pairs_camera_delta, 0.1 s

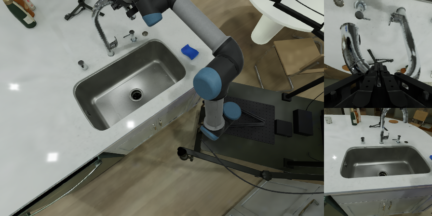R -226 -532 816, -49 -21 85, -69 68 -23, 1. Camera 1781, 0 -31 -95

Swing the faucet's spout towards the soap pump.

position x=+14 y=+35 z=-6 rotation rx=-0.5 ry=+0.7 rz=-0.2 grip=+19
